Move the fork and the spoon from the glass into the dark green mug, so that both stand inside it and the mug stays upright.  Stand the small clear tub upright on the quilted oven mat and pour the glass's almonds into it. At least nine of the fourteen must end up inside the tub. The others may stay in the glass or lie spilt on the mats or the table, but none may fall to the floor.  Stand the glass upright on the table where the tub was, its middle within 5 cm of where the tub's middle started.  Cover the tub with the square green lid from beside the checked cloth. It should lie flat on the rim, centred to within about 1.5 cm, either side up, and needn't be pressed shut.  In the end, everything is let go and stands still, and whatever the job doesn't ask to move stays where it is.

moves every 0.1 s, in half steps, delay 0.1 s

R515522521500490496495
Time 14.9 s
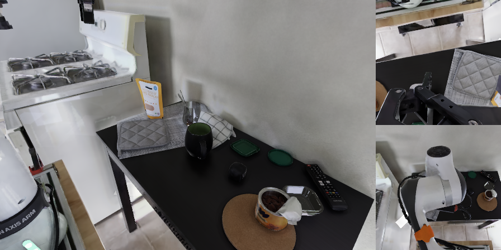C533 R442518382490599490452504588088e383466291

R533544541497482492495
R559582576495466484489
R580610598491454478492
R593630614487444475486
R597636621487440475492
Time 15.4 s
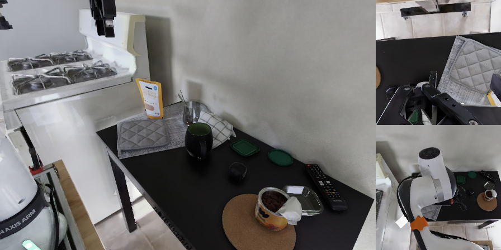C533 R450529392500599489440509580074e389463297

R599636624488440477486
R600632626488440477492
R598630627488440477486
R601626631488440477492
R600622633489440479486
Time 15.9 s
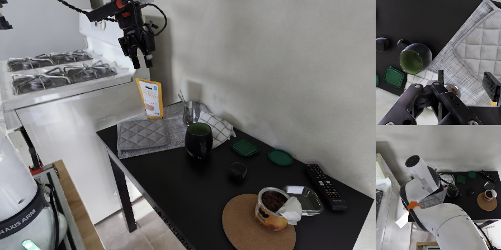C533 R469557416524596486418528549051e409458319

R601620635489442479493
R592606624491450482489
R581594614493456485495
R565570592495468489493
R550550572498476489500
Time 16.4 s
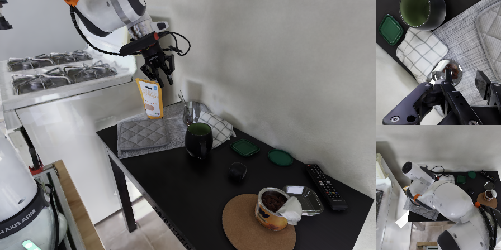C533 R483576434539592490411540521038e427462337

R535524549500486493500
R524506530501492494500
R516494518502496496500
R512488511
R510490508
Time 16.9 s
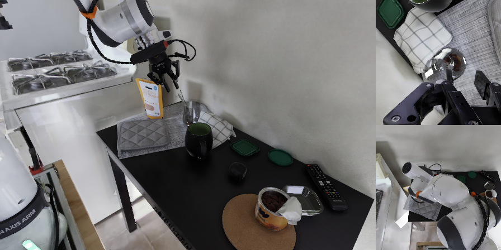C533 R487582441541591492410542514037e434466343

R509492506
R508494505
R507496503
R504498500
R502498499
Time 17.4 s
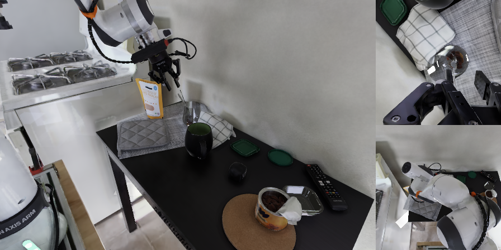C533 R488581442542590493411543513037e434466343

hold
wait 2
R511514495500494500500
R522528493500488500500
R527542490500488500500
R526554489498490501500
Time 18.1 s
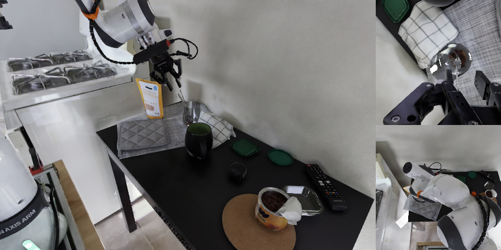C533 R491582442544590495411544511037e435467344

R521556492498494501500
R517556494
R514550496
R512546497
R509532499
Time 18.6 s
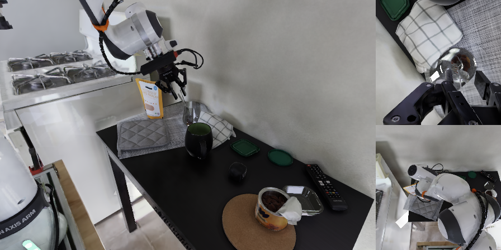C533 R495590440544590496410544507037e439469346

R503520501
R501510502
R499504503
R499504503
R499504503
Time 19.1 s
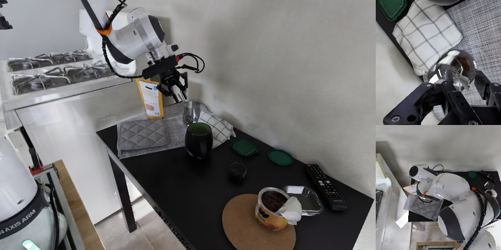C533 R496593440543590496410544507037e440470347

R499504503
R499504503
hold
hold
hold
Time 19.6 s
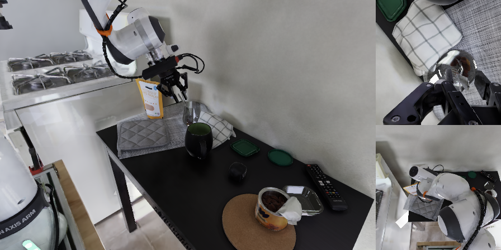C533 R496594440543590496410544508037e440470347

hold
hold
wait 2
R500498500500500500462
R500498500500500500462
R501498497500500500466
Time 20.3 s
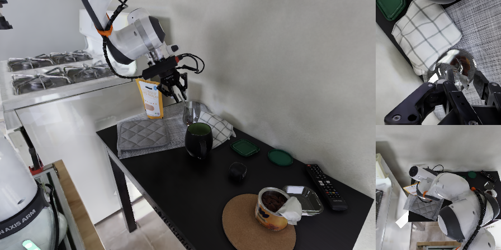C533 R496594441543590496410544508024e440470347

R501498497500500500476
R501498497500500500486
hold
R501472497495500508500
R500446496491500515500
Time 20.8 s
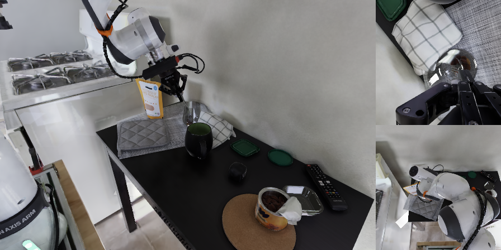C533 R496593441543590496410543508003e440470347

R500408493485500521496
R499376491481498526496
R497352492482498523496
R494342494483496522496
R496366479489494521496
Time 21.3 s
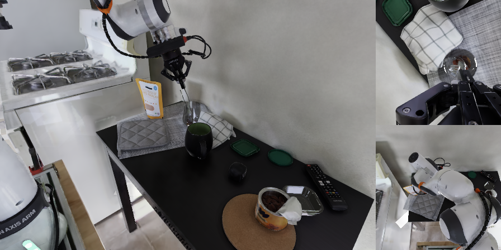C533 R498577441533594488406534507003e439468344

R499396465493492523496
R515440415500490526496
R528472372506486529496
R539492329513484532496
R544500303518482533496
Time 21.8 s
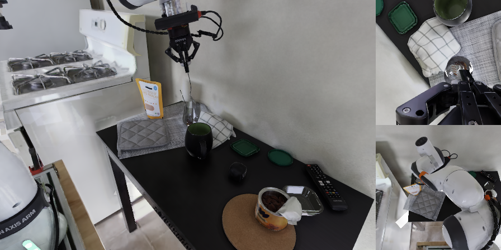C533 R503561431520597488402520503003e434464337

R540500293522482531496
R535498296522480528496
R524496324522482524496
R516494353523482521496
R505496395520486516496
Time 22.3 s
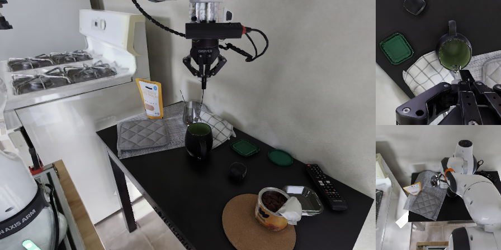C533 R516562391499600500400499494003e426459323

R498496426516488514496
R487494461511490510496
R480492487507492507496
R477490500506494506496
R476490503507496503496
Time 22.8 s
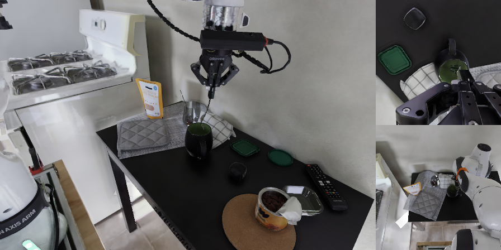C533 R518563382494600504401495491003e424458320

R479488504507496503496
R479488504507496503496
R480490503505498504496
R486492500
R492498498
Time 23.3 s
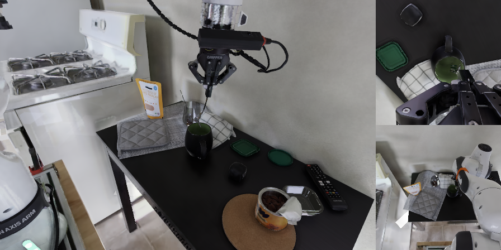C533 R516561382493600506401494489003e423458320

hold
hold
R503502501
R504502502
R504500502
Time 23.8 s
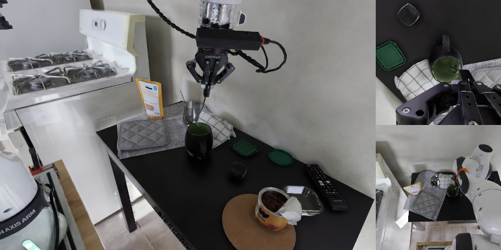C533 R515561382492599507401493489003e422458319

R504500502
R504500502
R504500502
R504500502
R504500502
R504500502
R504500502
R504500502
R504500502
R504502502
R504502502
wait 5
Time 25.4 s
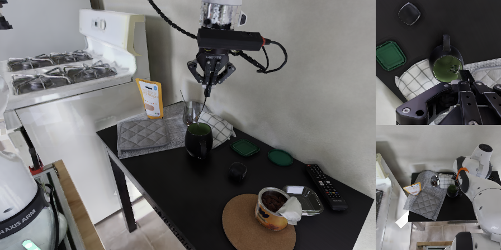C533 R516562382492599507401493489003e424458320

hold
R499528506
R499556510
R500592519
R499622524
R497628525
R496624524
R497600518
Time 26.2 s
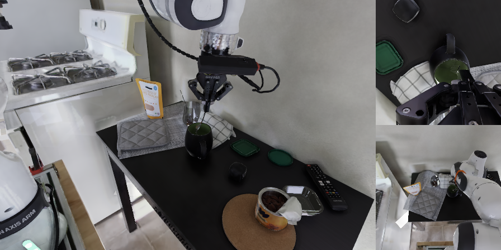C533 R516580387491599507401492488003e431460324

R499576513
R497554507
R498540504499500494496
R496524500499500494496
R496514498497500495496
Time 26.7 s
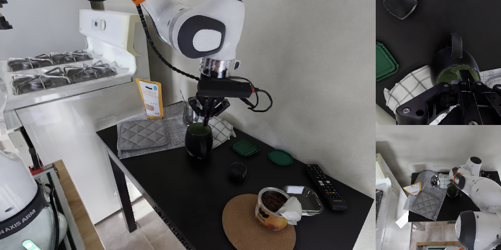C533 R516591389490599508401491489003e438462327

R495506496497500495496
R497504495497500495496
R495502496497500495532
R495502496497500495532
R495502496497500495530
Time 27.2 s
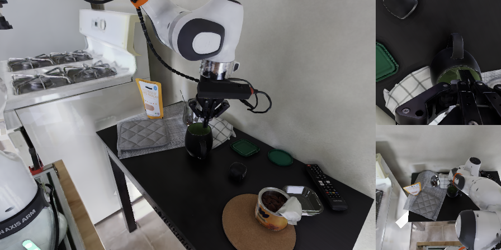C533 R516592389491599507401492488014e439463327

R494502494498500497521
R496500493499502498511
R499496494
R499494494
R500494496
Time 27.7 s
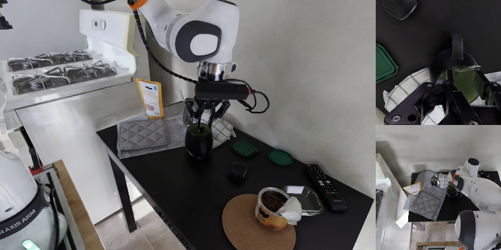C533 R515593389493600507401493489035e439463327

R500496496
hold
hold
hold
hold
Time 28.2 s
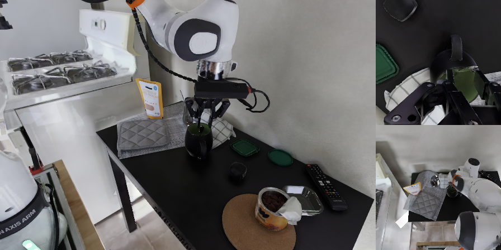C533 R515592388493600507401494489035e437462326

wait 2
R503472501
R503442498
R503420505500498500500
R499408513501498497500
R481430552499498491500
R463456587500500486500
